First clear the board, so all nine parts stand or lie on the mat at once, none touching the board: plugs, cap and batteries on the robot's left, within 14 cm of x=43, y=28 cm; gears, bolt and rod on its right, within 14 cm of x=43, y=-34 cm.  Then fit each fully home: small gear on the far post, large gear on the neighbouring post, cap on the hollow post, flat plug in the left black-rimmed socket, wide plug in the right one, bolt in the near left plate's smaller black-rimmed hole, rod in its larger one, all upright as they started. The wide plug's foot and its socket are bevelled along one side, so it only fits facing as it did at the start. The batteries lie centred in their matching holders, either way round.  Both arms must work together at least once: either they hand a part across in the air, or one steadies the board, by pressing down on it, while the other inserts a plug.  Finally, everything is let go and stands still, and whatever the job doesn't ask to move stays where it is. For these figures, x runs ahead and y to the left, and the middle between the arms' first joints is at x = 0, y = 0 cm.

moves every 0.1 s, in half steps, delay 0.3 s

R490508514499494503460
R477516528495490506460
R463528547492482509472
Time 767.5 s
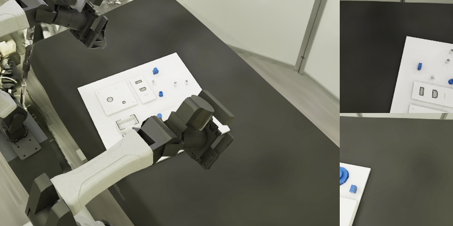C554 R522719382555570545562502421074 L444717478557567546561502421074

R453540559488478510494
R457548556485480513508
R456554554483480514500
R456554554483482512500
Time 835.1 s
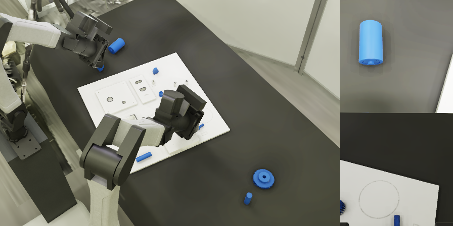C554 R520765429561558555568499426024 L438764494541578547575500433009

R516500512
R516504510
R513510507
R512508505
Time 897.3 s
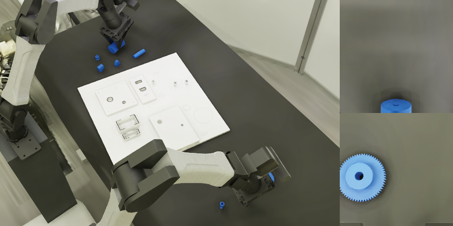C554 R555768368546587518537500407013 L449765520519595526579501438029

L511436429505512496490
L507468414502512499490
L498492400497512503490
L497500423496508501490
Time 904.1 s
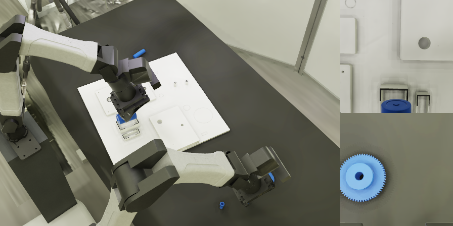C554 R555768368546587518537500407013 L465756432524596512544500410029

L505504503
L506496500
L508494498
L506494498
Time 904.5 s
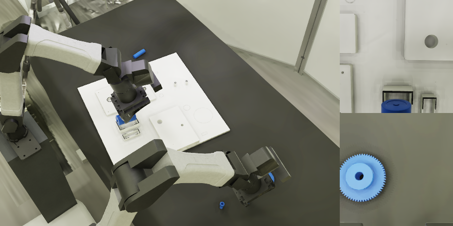C554 R555768368546587518537500407013 L464759433521597512544502410029

L504496499
hold
hold
hold
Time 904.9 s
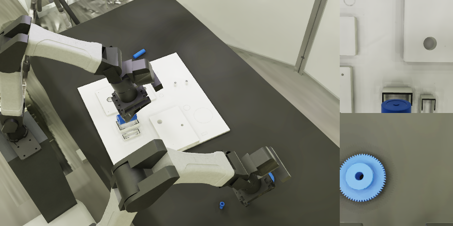C554 R555768368546587518537500407013 L465758433522597512543501410029

L500502500
L500506500
L500508500
L500510500
L500514500
L500516500
L498514501
L496512501
L496512501
L499512503
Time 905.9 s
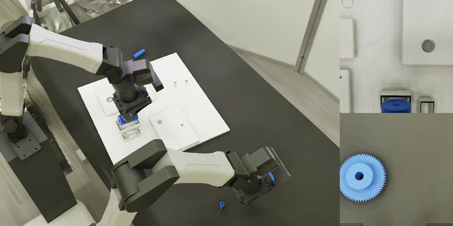C554 R555768368546587518537500407013 L466759433522597511543501410029

L501510502
L501508504
L503506501501500496490
L503506501503500491490
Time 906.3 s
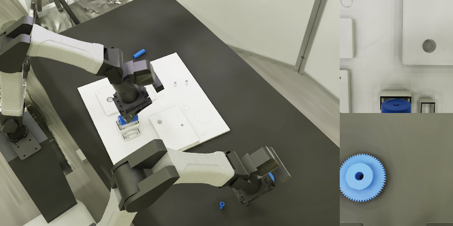C554 R555768368546587518537500407013 L465760433521597511543501410029

L498508501505500490490
L496506501507500487490
L497498503508498485490
L497494505511498482490
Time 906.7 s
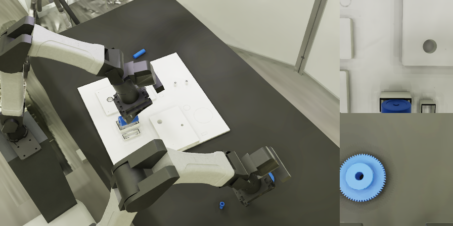C554 R555768368546587518537500407013 L466761433522597511543500410029

L495496506510498486490
L495498506510498491490
L497498505508498493490
L497502505508498493490
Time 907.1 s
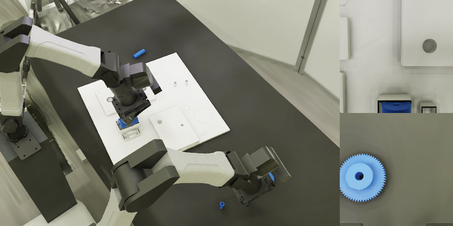C554 R555768368546587518537500407013 L465763433527596511543498410029

L497504505506498494490
L495506506506498494490
L497502505506498494490
L497500503506498494490
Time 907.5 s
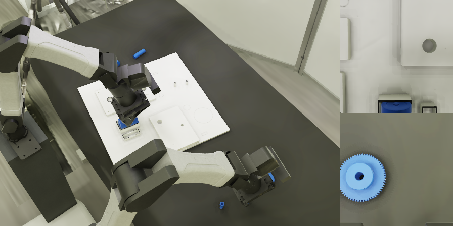C554 R555768368546587518537500407013 L465763433528595512543499410029

L497498503507498496490
L497498503507498496490
L497498505507498496490
L497496503505498496490
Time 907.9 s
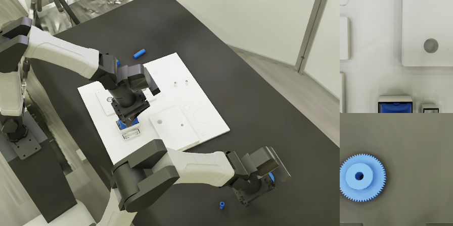C554 R555768368546587518537500407013 L465764433528595512543499410029

L497496503
L499496503
L499496503
L499496503
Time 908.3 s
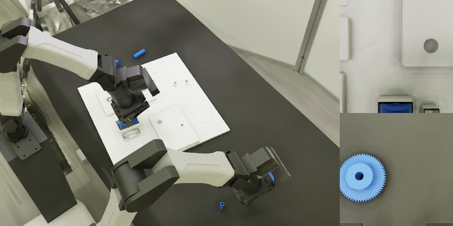C554 R555768368546587518537500407013 L465764433530595514543500410029

L499496503
L499496503
hold
hold
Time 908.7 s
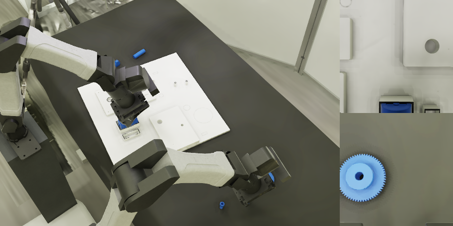C554 R555768368546587518537500407013 L465764433530594515543501410029

hold
R502494499 L502496499
R503486501501500497490 L502492499499500498490
R505476503502500493490 L502492499499500496514
R507466502503500491490 L502492499499500496512
R507444502503500491490 L504492499499500496511
R504428501502500493490 L503494497
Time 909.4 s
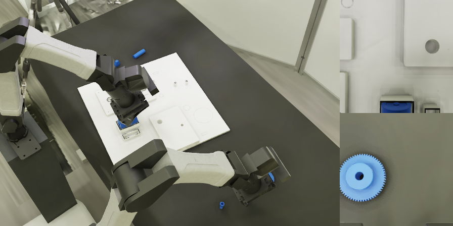C554 R555767368546587518537500407013 L465763433530594515544501410029

R493416511503496495490 L503492495497502497500
R486408521503492495490 L505488494498502494500
R481416525503490495490 L505486494498502494500
R465440542503484495490 L503486495496502495500
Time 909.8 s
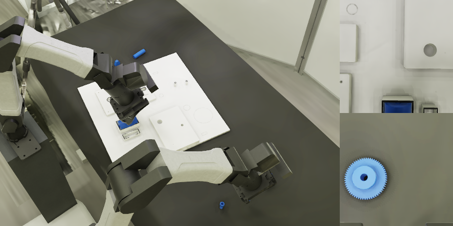C554 R554761368547587518537500407013 L466761434533593516544500410039

R448466554501478497490 L501488496497502497500
R432482557500474500490 L502488493497502497500
R423496556499474503490 L497478490
R418508551497474505490 L491468490
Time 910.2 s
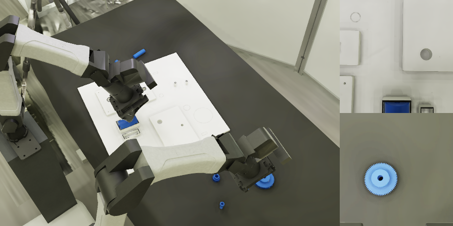C554 R551748372548585521541500409013 L467758434537591517544499410039

R413520548494474508490 L491456490
R435524527494482508490 L506462492
R435522527494482508490 L502468518498496492500
R430520530494480506490 L485480545498490494500
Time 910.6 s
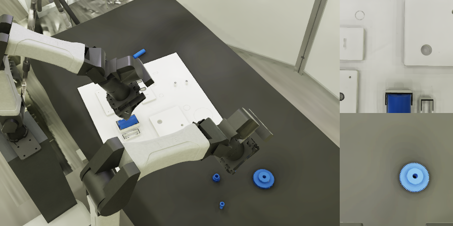C554 R541744383546584529553500415013 L464754434536592517544500410039

R416518541494476506490 L468486565501486496500
R435518527495482506490 L468498546498490501500
R438518522495484506490 L463514543499494503491
R433520525494484506490 L459520551499492504492
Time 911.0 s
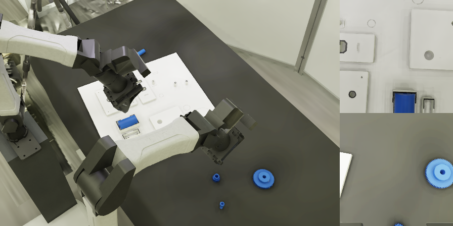C554 R532745390541585533562500422013 L463748438540590520548498412039

R421520535494480506490 L451520566499490504500
R435520527494484506490 L466516546499494503500
R438520522494486506490 L468514544498496501500
R434520523493486504490 L463516549496494501500
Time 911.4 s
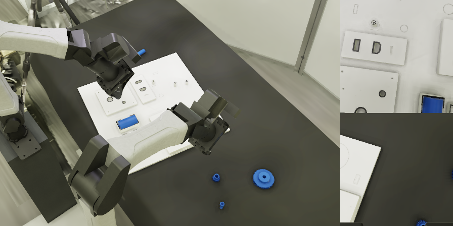C554 R523745398537585537571500430013 L457747449539588525556499417029

R424518532493482504490 L455516562496492501500
R440518521493486504490 L466516544496496501500
R445518519493488504490 L468516539496498501500
R443516526492486502490 L466516544496496501500
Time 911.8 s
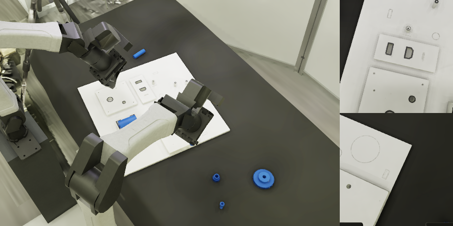C554 R514745405532586541578501438013 L451747460538587531563500423031

R432516536492482502490 L459518557496492501500
R447514531492486502490 L469518541494496502500
R454514533494488502490 L470518539494498500500
R452516540492486500490 L470518545496498499500
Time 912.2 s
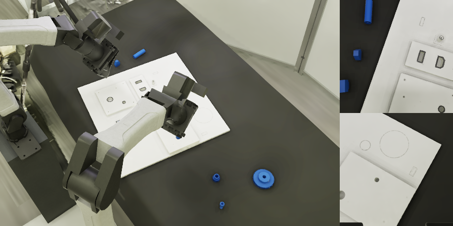C554 R504745411526587543584501446013 L445746471536586537570501428031

R440520548492482500490 L462518558496494499500
R453522536492486500490 L470520539494498502500
R454520535492488500490 L472522538494498500500
R451520538492486500490 L473522546494498500500
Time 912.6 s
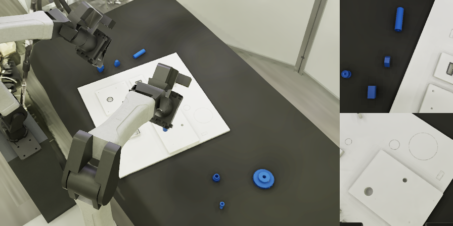C554 R494744417522587545589501455013 L439746481534584542576502435031

R440518548492482500490 L467524561494494500500
R453520536492486500490 L476528543492498500500
R453522536492486500490 L491542537494500500500
R448522542492484500490 L498552532495502497500
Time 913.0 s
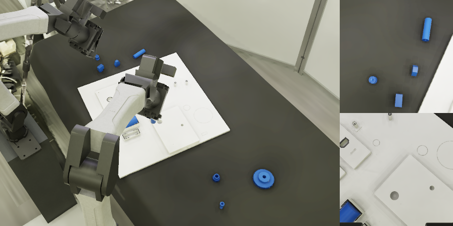C554 R485744424517587546593501464013 L432746490531583546580503441031

R434522550492480500490 L491572532492500500500
R452524534492486500490 L486574509485502505500
R454524533492484500490 L491574492483506505500
R447522540490482501490 L502564487486508502500
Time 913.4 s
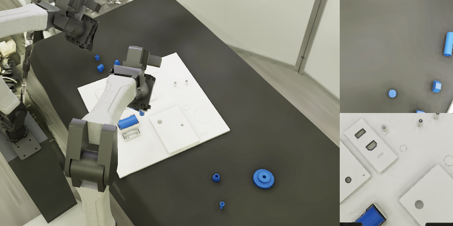C554 R476744431512588547597501474013 L429747500531580552584503445031

R435522552492478500490 L505566488488508502500
R423526554491474499490 L501562483486506502500
R424526551491474499490 L498552482484506503500
R431528549491474499490 L501542483484506503500
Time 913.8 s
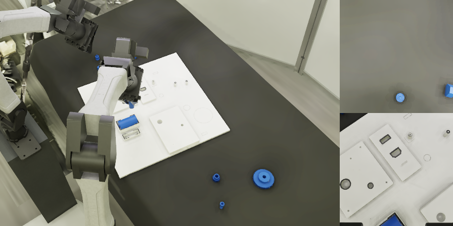C554 R468744438508588547598501482013 L427753502530580552584504446031

R454528535491480499490 L504538486486506502500
R466542525491484499490 L502536487486506502500
R472554519491486499490 L502536487488506502500
R472560517491486499490 L503528489490506501500
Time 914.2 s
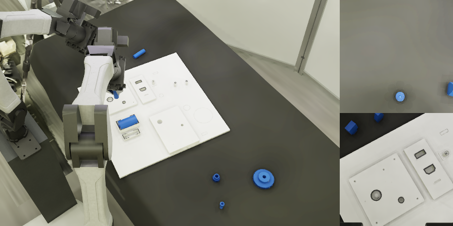C554 R456744447503589546600500494013 L427755501529581551584504446031

R470558518494486500490 L501516491494504500500
R474550519496488499490 L501508496
R481540512496490499490 L499504498
R486540509494492500490
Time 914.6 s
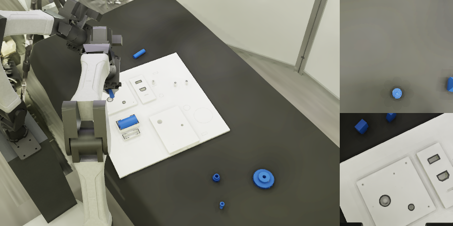C554 R453748449501590544600499499013 L427759500530583547583502444031

R490542507496494499490
R492544507496494501490
R490550503494494500490
R492558494492494500490
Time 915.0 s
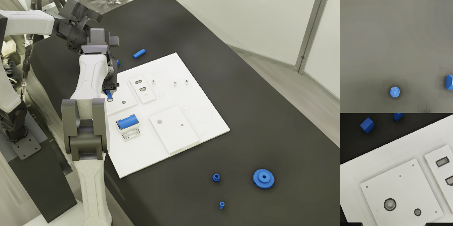C554 R451750451500590545600499501013 L428760500530584546583501444031

R493560492489494499490
R493560485485494500490
R493556483485494500490
R493556483485494500490
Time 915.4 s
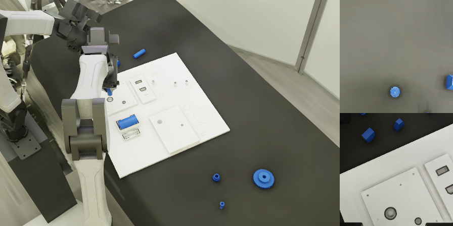C554 R451750454500588548600499501013 L428760500530584546583501444031

R493554483487494500490
R493556483487494498490
R493548485487496500490
R495530491492496500490
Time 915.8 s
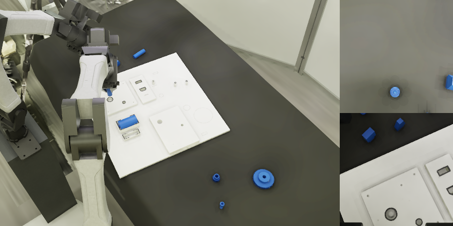C554 R451751453499588548600500502013 L428760500530584546583501444031

R497510497
hold
R500496500
R500496500
